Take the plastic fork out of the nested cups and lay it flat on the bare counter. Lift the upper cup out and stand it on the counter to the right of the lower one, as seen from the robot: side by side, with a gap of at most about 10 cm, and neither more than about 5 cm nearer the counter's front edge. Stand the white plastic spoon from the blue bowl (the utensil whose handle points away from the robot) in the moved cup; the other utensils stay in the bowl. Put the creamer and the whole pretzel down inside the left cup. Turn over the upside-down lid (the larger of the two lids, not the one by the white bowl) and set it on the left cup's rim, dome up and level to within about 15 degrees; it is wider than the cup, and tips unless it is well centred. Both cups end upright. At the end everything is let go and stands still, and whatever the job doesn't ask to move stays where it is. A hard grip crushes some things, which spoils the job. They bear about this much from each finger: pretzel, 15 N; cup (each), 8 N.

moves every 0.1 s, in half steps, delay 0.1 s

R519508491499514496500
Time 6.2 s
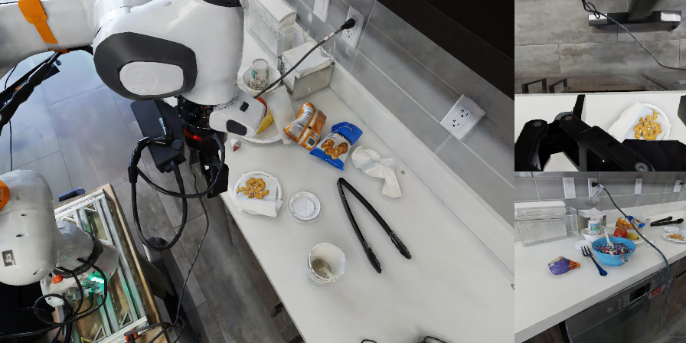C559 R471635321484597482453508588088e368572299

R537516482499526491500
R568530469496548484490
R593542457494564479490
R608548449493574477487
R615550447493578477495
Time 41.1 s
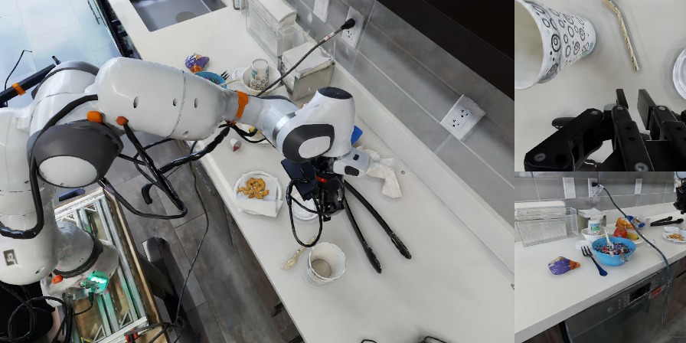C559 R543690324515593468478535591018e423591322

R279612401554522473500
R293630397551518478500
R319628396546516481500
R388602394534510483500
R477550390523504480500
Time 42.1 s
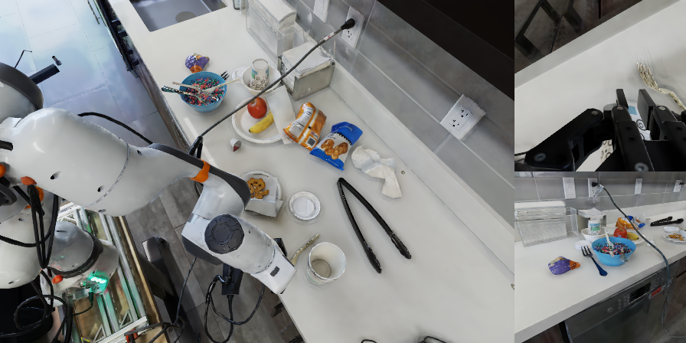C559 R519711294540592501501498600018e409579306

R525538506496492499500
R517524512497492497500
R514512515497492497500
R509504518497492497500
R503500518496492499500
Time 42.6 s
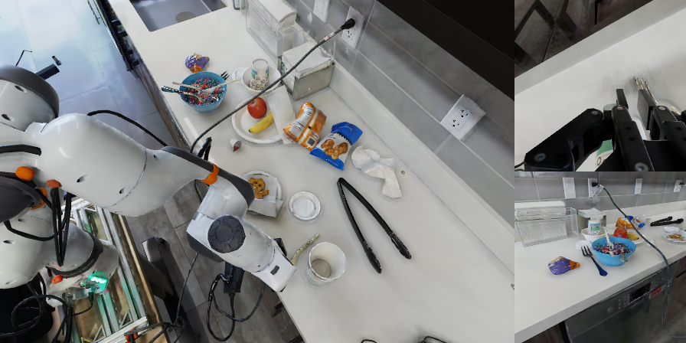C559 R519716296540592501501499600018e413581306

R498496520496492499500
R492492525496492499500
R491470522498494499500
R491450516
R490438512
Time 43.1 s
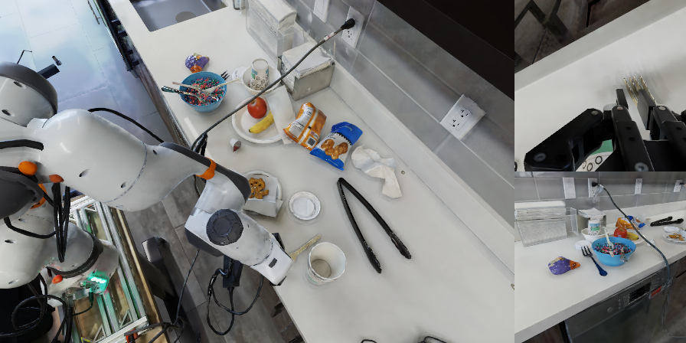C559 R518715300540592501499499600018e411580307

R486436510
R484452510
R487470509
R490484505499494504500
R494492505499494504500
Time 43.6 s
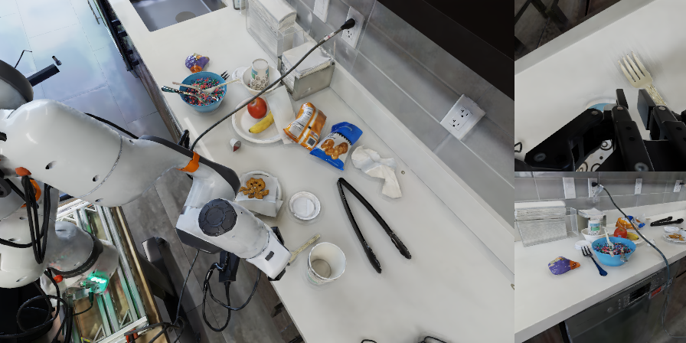C559 R517707301542591501500499600018e405578307

R497494503499494504500
R499494504499494504500
R499492502
R502492501
R504494501
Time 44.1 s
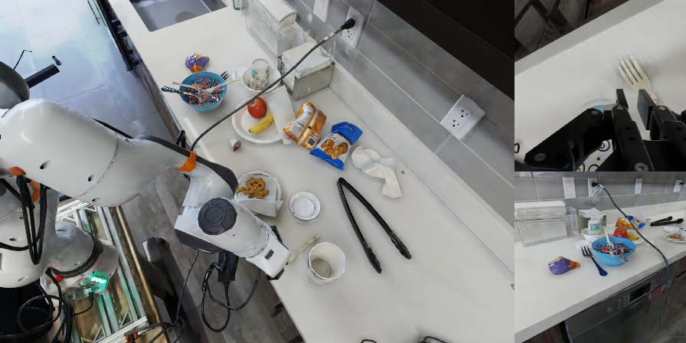C559 R516707301540592501497500600018e404577307

R504498501
R504500501
R504502499
R504502499
R504502499
R503502499
R503504499
R503504499
R503504499
R503504499
R503480499499500504500
R504456499495498509500
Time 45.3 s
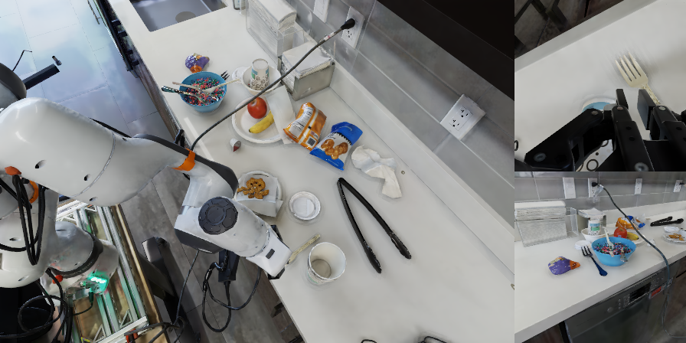C559 R516706301540592501497500600018e402576307

R506406502493494517500
R503362505492492520500
R508342509492492525506
R512340510492492525506
R540382514489490528500
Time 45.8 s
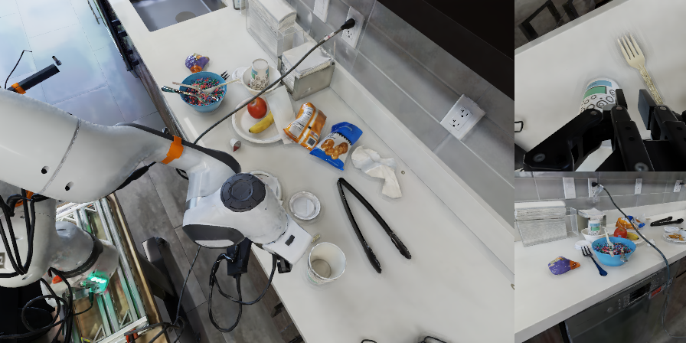C559 R519683301524597497490506599024e398575306

R567424519486490531500
R595474523486488533507
R618510526484486533507
R612530524487486527506
R598534522491488522500
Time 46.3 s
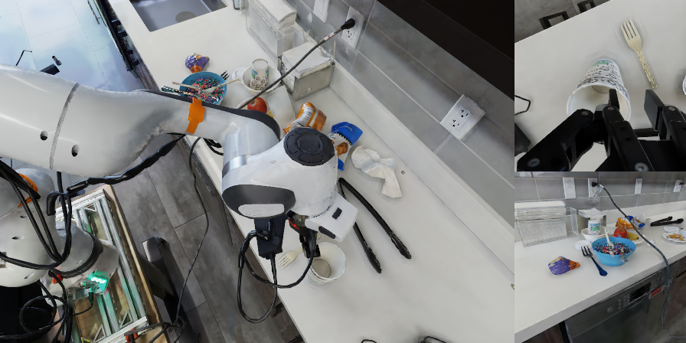C559 R530675303508599489485512598032e406578308

R567526519496490513500
R541512515501492509500
R522502515505494504500
R510496514506494502500
R506496514508494502500
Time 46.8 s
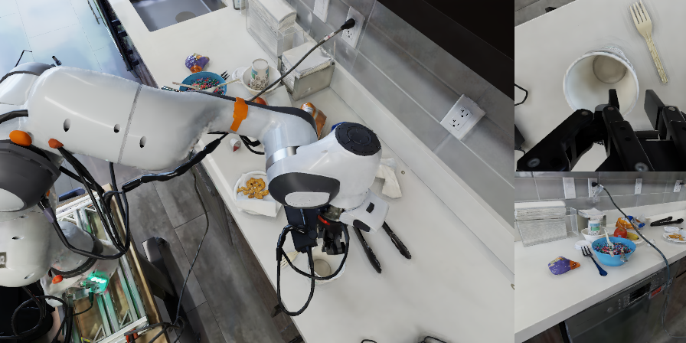C559 R537678304503599485483515597032e419585312

R502498513508494502500
R503502511506496502500
R504504508
R503506503
R501504503
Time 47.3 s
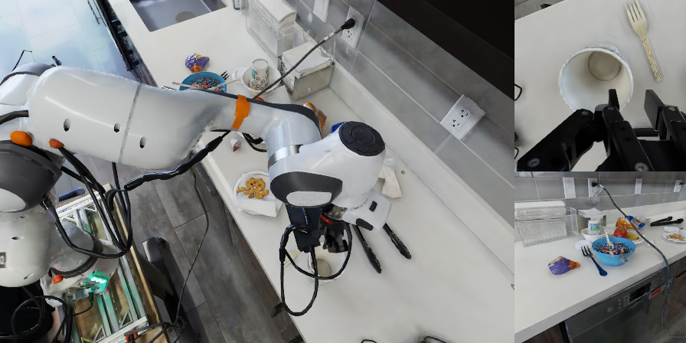C559 R538678306502599488480512597032e419585312

hold
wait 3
R497522501
R497544501
R497560501
R499568497
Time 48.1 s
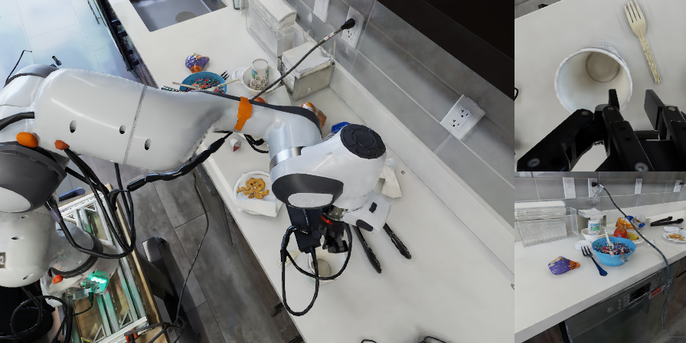C559 R537682306500599488480512597032e420586313

R503562497
R503552497
R503532499502500494500
R503518499502500494500
R502508501502500494500
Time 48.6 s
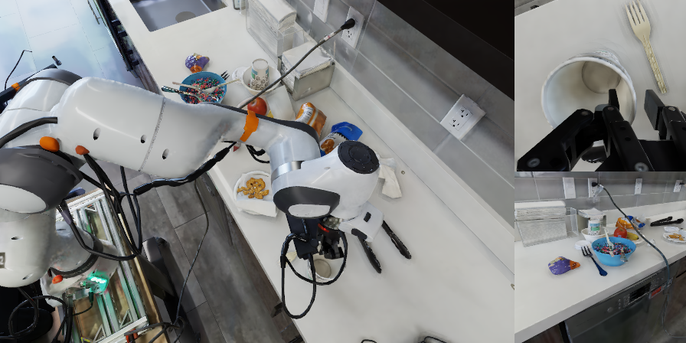C559 R538690305499599488480512597032e423588313

R502504501500500494500
R502504501500500494500
R501504503500500494500
hold
R496500501
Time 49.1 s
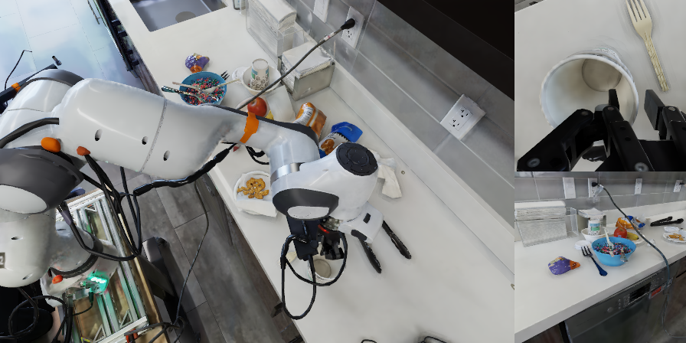C559 R539691305501599488480512597032e423588313

R494496500
R494494500
R494492500
R496494501
R497496501
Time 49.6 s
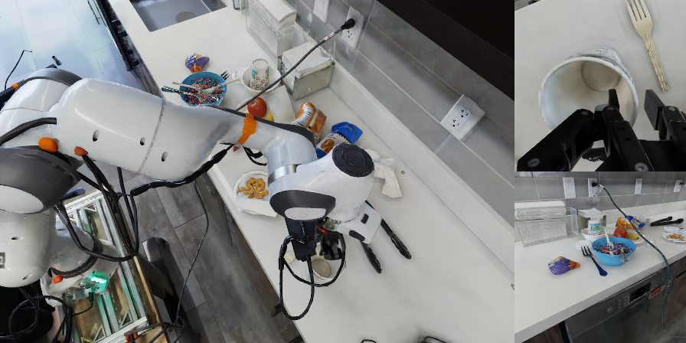C559 R538691305502599488480512597032e422587313

hold
hold
hold
hold
R501502496500500500471
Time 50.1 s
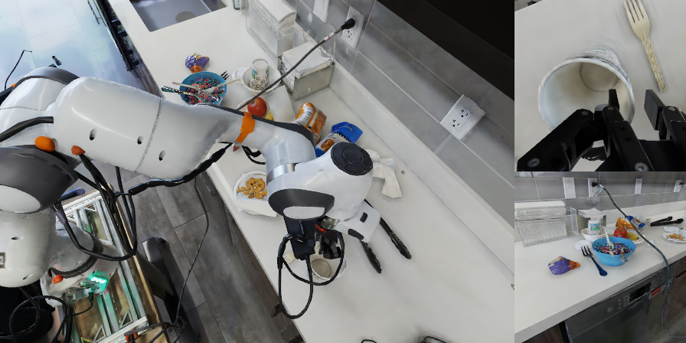C559 R538691306502599488480512597032e422587313

R501502496500500500471
R501502496500500500474
R501500496500500500484
R501500496500500500494
R501500496
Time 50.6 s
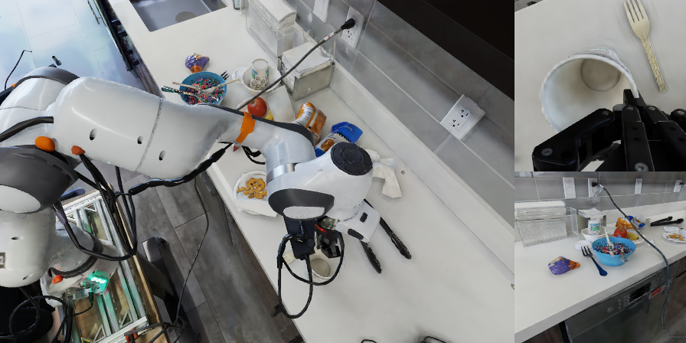C559 R537691306502599488480512597003e422587313

R501500496
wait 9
R502486501
R502472501
R502446501
R500424500
R494400500
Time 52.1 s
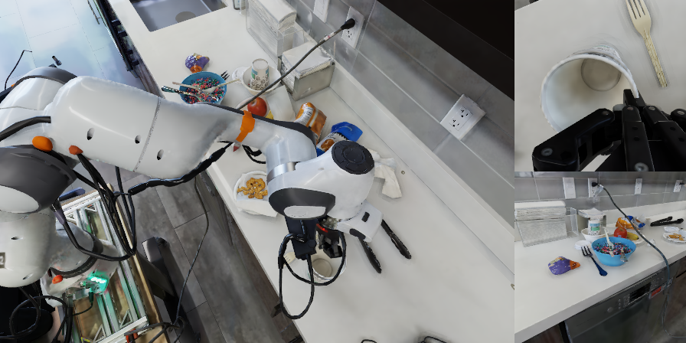C559 R539687305504599489481512597003e421586312

R492384500
R490376499
R490374499
R494382494
R499392489498498506497
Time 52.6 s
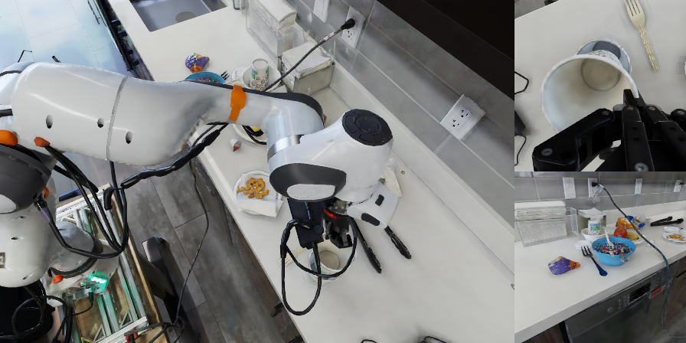C559 R539665305504599489482512598003e417584311

R517428459498498506497
R533460433498498506497
R552494405498498506497
R569516392500498506497
R574536397502496507497
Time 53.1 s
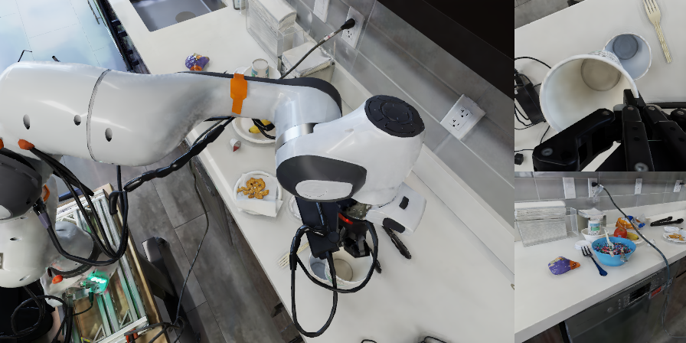C559 R543656292505599487482514597003e420586309

R576548408502496507497
R560578441503496505497
R545602470503496505497
R530628497
R522644509
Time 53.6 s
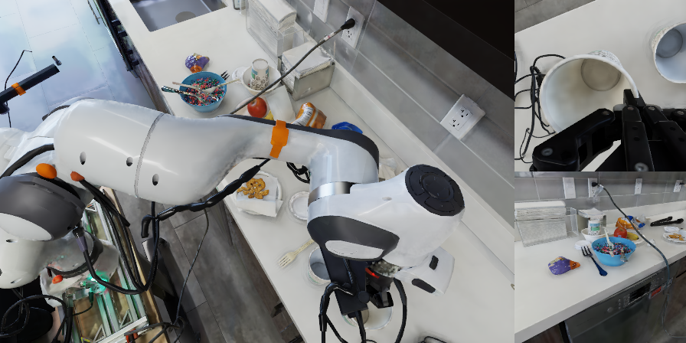C559 R552670277502599486482514597003e431594306

R515642513
R506636514
R504602516
R501572517
R503544518505498497497
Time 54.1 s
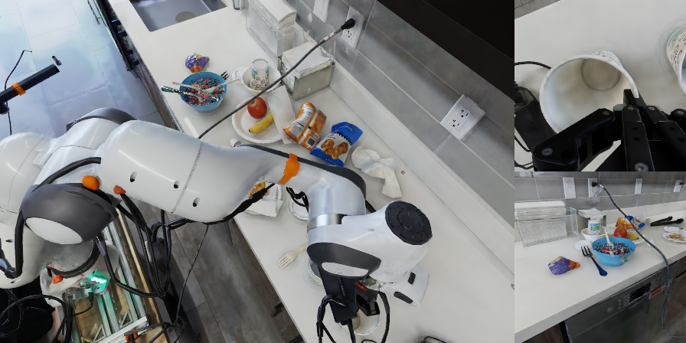C559 R553694277501599486481514597003e436599306

R503530518507498498497
R503520518507500498497
R504514516
R504510516504498499521
R504508514504498499521
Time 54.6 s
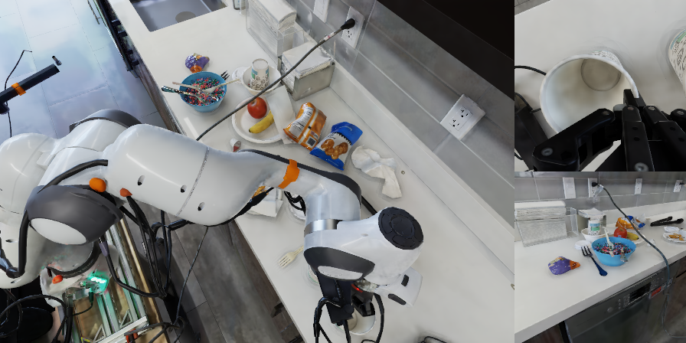C559 R553697277502599486481514597004e437600306

R504508514504498499519
R504508514504498499510
R504508514
R503506509
R503504505
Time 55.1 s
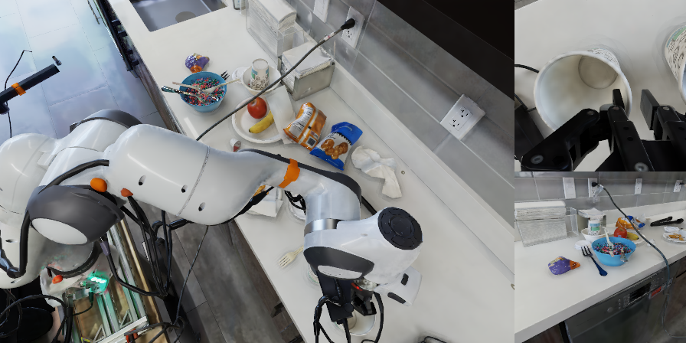C559 R553697279502599488480512597024e437600306

hold
hold
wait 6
R501470498
R501442498
R498398499
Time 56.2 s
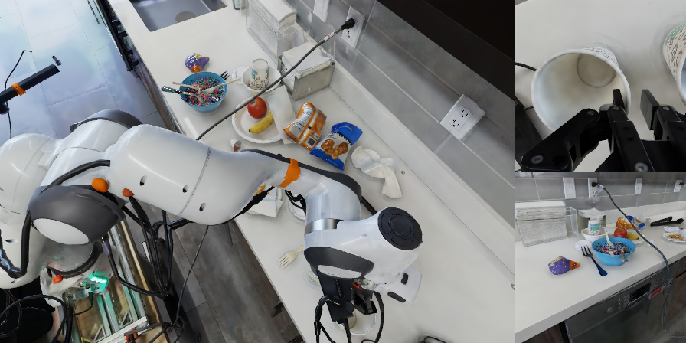C559 R555696279503599488480512597024e437600306

R490362499
R477362512
R467378525
R447422563500502506506
R431460596500504506506
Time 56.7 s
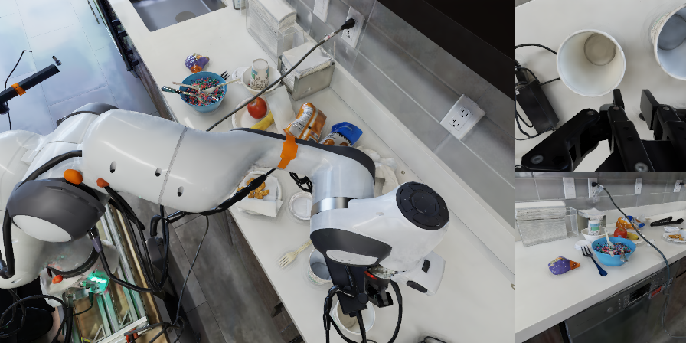C559 R555675283505599490479511597025e432595307

R412484628500506508500
R394494645500508508500
R386492651498508506500
R384490651499508504500
R386488645499508502500
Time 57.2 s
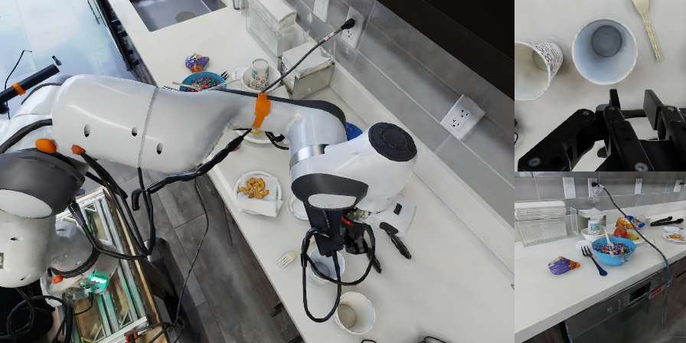C559 R543673311502600493480508598030e423588313

R387488641500508500500
R391490638498508499500
R393490637498508499500
R397492636498508499500
R400492634499508497500
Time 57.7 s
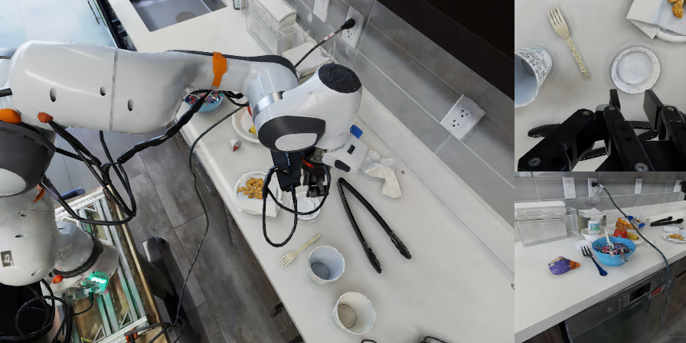C559 R526672342500600496481504598030e412582317

R402492633497508497506
R405492632497508497506
R407492632497508497500
R411492632497508497500
R414492630497508497500
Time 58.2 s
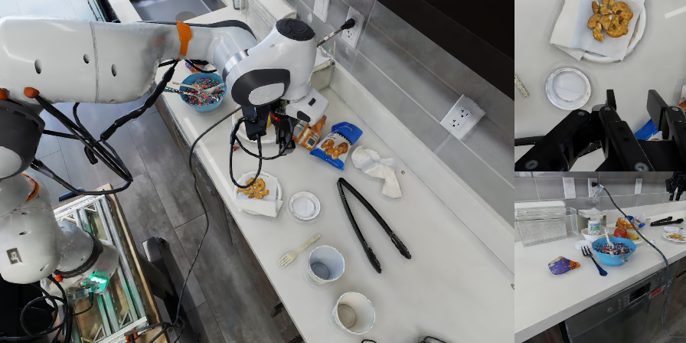C559 R508671375499600498483502599036e405579322

R416492631499508497500
R418492632499510497500
R419490634499510497500
R424490638499510497500
R429492643499510497500
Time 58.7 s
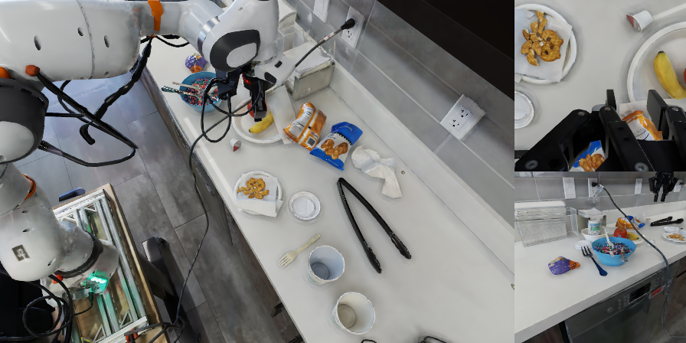C559 R493670401499600500484500599036e403580327

R436502648498508499500
R443514650498508499500
R453530651496508501500
R463540654496508501500
R473554655494508500500
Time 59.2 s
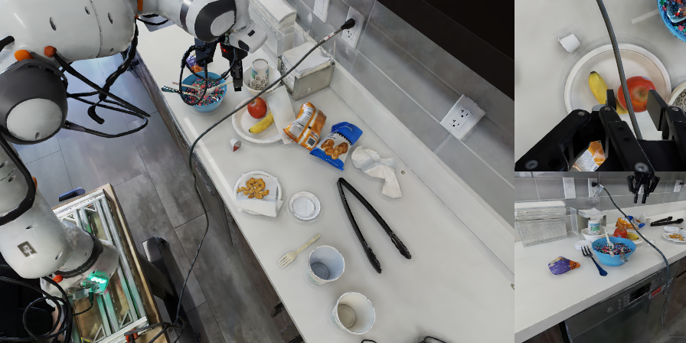C559 R479672430499600503486497599036e404585337

R481564655492508498500
R489566643492508498500
R495564630490506497500
R502550597490506499500
R507534571490506499500
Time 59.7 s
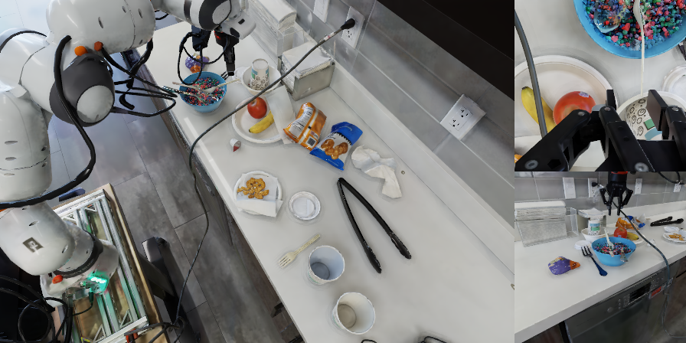C559 R473684457499600503486497599036e410597352

R512516537492508498500
R514502515492508498500
R511496499492506498500
R507492492492506498500
R505494489492506498500
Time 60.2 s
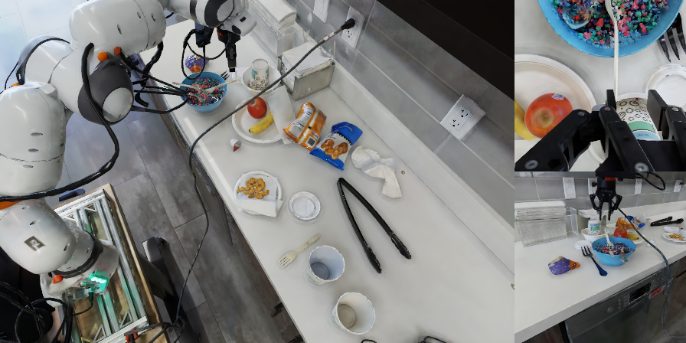C559 R474686463499600504486496599036e413604359

R504496487490506497500
R503498490492504498500
R499502496
hold
hold
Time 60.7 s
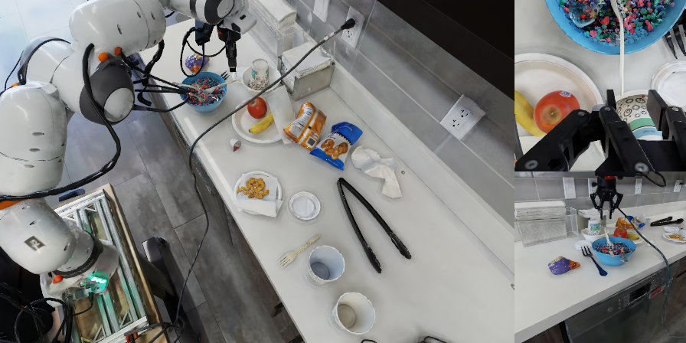C559 R475686462500600500489500599036e413605359

hold
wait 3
R503510499
R504520499
R506532500
R509542499
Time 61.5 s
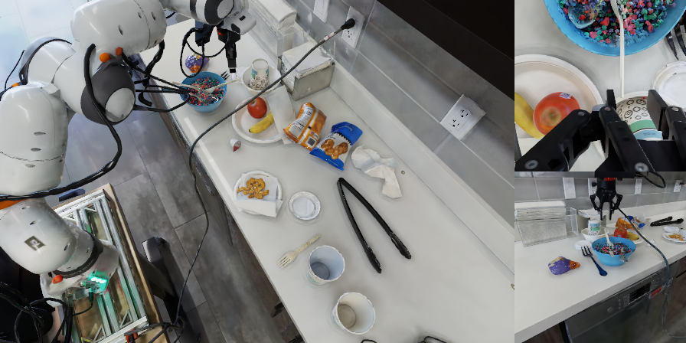C559 R474688462500600499489501599036e413606360

R510546501
R514548502
R516548503
R516548501
R516544501505498497500
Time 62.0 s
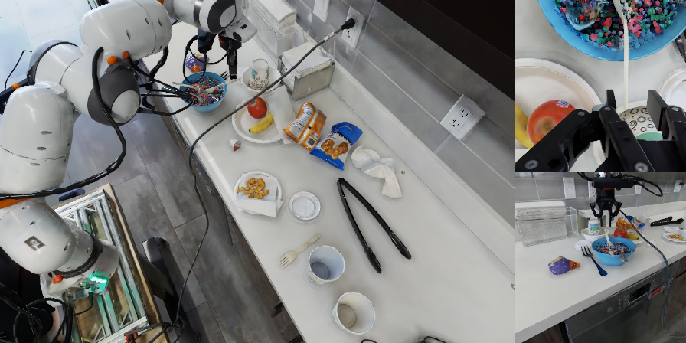C559 R475696462499600498489502599036e414609361

R515540498
R513526498
R511516497
R509508499
R509504499
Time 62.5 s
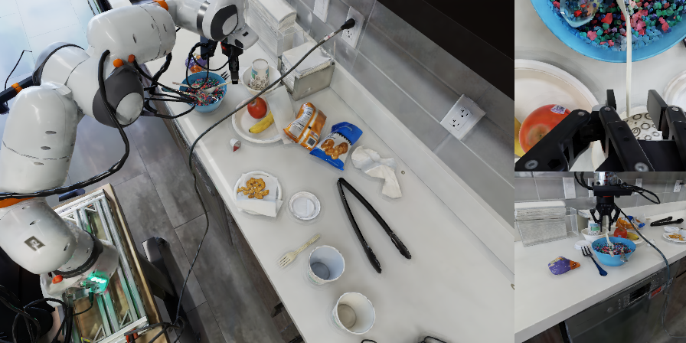C559 R476700462499600498489502599036e415610362

R509504499
R506502495
R504500493
R500496494
R497494495
